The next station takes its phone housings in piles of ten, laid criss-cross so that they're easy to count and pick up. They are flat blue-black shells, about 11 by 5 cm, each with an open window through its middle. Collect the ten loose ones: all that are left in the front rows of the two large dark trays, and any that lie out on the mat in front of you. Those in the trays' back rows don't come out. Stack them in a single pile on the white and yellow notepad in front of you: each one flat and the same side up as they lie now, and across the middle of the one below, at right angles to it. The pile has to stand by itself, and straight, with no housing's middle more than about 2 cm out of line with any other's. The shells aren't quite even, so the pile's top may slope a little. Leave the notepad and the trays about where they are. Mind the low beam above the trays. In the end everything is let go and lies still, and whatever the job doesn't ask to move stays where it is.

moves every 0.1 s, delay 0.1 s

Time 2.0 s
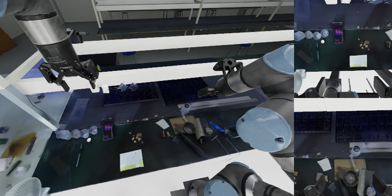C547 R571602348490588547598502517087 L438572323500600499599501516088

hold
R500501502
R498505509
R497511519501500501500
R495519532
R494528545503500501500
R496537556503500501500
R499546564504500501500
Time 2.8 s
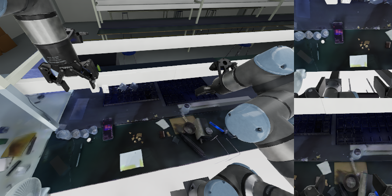C547 R570607356489587549598503517087 L437572323500600499599501516088

R503555570505501502500
R509563572505501502500
R516571572506501501500
R523577569507500501500
R530581563507500501500
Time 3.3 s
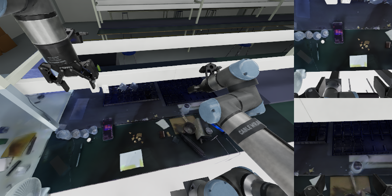C547 R572624377488584553599503517087 L437572323500600500599500516088

R536583556507500500500
R540583547507500500500
R543581538507501500500
R544577528507501499500
R543571520507501499500
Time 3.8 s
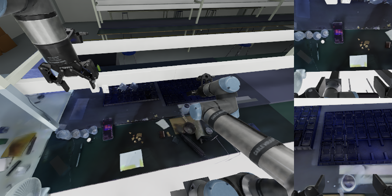C547 R583649393488580559599502517087 L437572323500600500599500516088

R540563513506501499500
R535554507505500499500
R529543503504500499500
R521531501503500499500
R513520500
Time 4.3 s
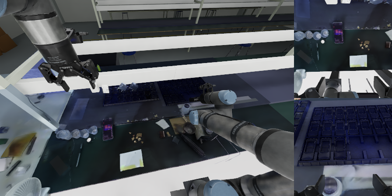C547 R593666396489576564599501516087 L437572323500600500599500516088

R508512500
R504507500
R502504500
R501502500
hold
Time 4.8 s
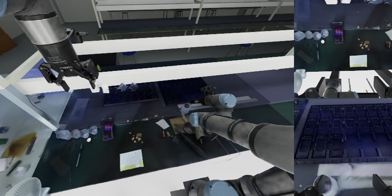C547 R595668396489576565599500516087 L438572323500600500599500516088

hold
hold
R496504511
R487515537
R473532570500499500500
R460550597500498500500
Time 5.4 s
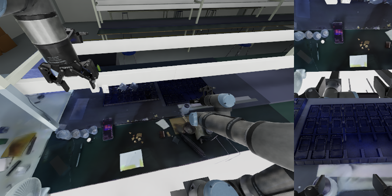C547 R594671401489576564599500516087 L438572323500600500599500516088

R465545583
R461553583
R466548566
R474536548
R483524530
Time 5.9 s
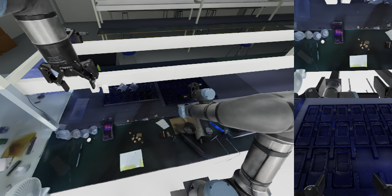C547 R583686425488576564598500518087 L438572323500600500599500516088

R490513517
R495506509
R497502505
R498500503
R499499501
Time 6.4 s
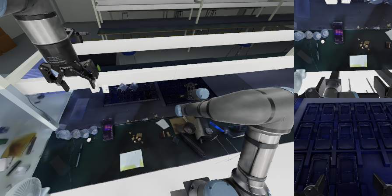C547 R580689429488576564598500518087 L438572323500600500599500516088

hold
hold
hold
R500503503500499500470
R499506507500499500470
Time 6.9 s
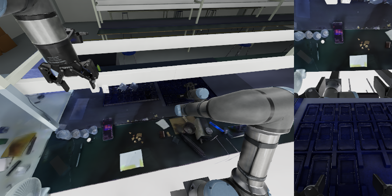C547 R580689430488576564598500518087 L438572323500600500599500516088

R498510510500500500470
R498513512
R499511510500500500481
R499512508
R499512506
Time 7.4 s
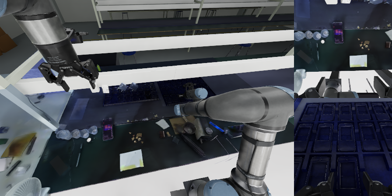C547 R580692433488576564598500518057 L438572323500600500599500516088

R499510504
R499510503
R500510502
R500508501
R500507501
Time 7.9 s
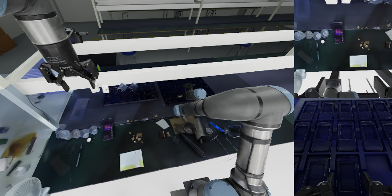C547 R579694434488576564598500518057 L438572323500600500599500516088

R500505500500500500462
R500503500500500500462
R500502500500500500462
hold
R500499500500500500474
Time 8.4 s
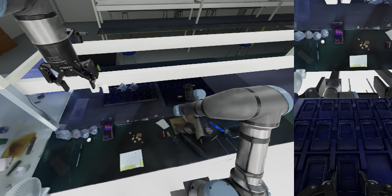C547 R579695434488576564598500518045 L438572323500600500599500516088

R500496500500500500474
R500491500500500500474
R500485500
R500481500
R500478500
R500482500
R500487500
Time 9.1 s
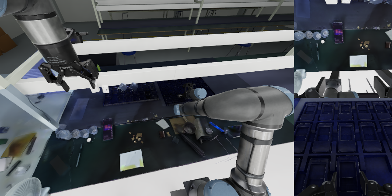C547 R579692434488576564598500518045 L438572323500600500599500516088

R500491500
R500494500
R500496500
hold
hold
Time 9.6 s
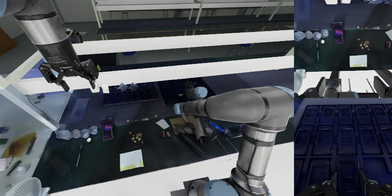C547 R579689434488576564598500518045 L438572323500600500599500516088

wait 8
R494502499
R476502494500497500490
R450502486500493500490
R418502474500488500490
R387501460500483500490
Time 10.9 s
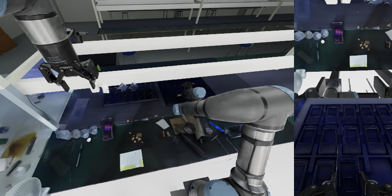C547 R574690432487576564598500521045 L438572323500600500599500516088

R404499464500485500490
R385500450500482500490
R370500432500478500490
R393500441500482500490
R378500421500478500490
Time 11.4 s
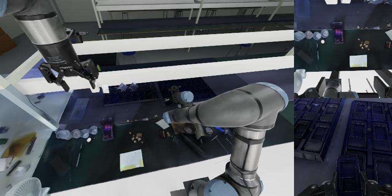C547 R537691417474576560592500540045 L438572323500600500599500516088

R411499438500483500490
R395500415500479500490
R422499433500484500490
R406500407500479500490
R430499427500483501490
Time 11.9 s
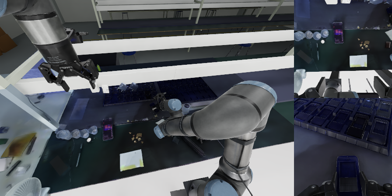C547 R508692395463576553582500557045 L438572323500600500599500516088

R417500400501478501490
R413500377501474501490
R430500396501478500490
R431500378500475500490
R454499409500482500490
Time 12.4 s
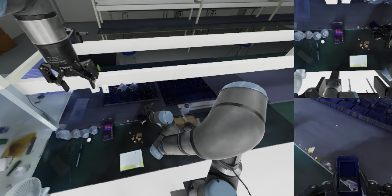C547 R483692363451576543566500575045 L438572323500600500599500516088

R455499393500478500490
R460499380500476500490
R470499402500480501490
R475499395500478501490
R483499395500478501490
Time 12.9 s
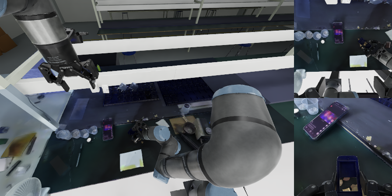C547 R471693331443576531548500588045 L438572323500600500599500516088

R489499395500477501490
R495499402500479500490
R499499418500482500490
R502499440500486500490
R502499462500491500490
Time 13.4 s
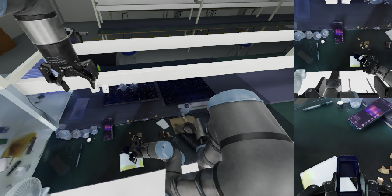C547 R469693302437576518528500596045 L438572323500600500599500516088

R502499478500495501490
R501498489
R500498495
R500499498
hold
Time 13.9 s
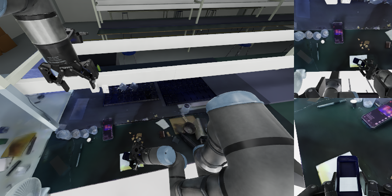C547 R469692297436575515524500597045 L438572323500600500599500516088

hold
hold
hold
hold
R500504500500505499490
R500509499500511499490
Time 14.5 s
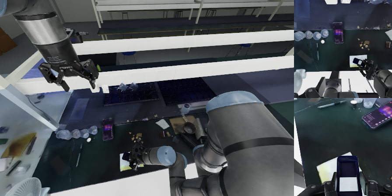C547 R469692297436575515524500597045 L438572323500600500599500516088

R500513499500516499490
R500516499500520500490
R499516499500522500490
R499517498501523500490
R499517499501518500490
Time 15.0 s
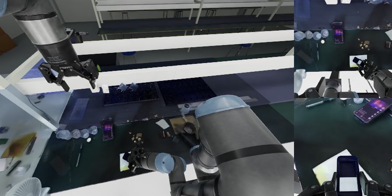C547 R469696297440576527542500591045 L438572323500600500599500516088

R500517499501512500490
R500513499500507500490
R500510500500503500490
R500509500
R500507500500500500514
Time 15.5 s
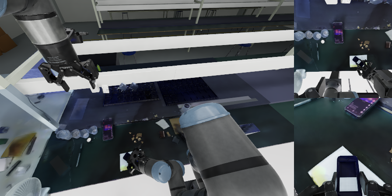C547 R469701297444576533551500586045 L438572323500600500599500516088

R500506500500500500512
R500504500500500500512
R500503500500500500512
R500500500500500500512
R500498500
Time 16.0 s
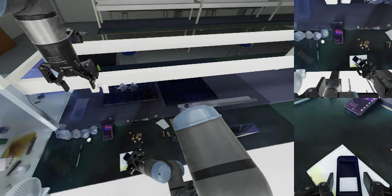C547 R469702297444576533551500586057 L438572323500600500599500516088

R500492500
R500488500
R500484500
R499483500
R499483500
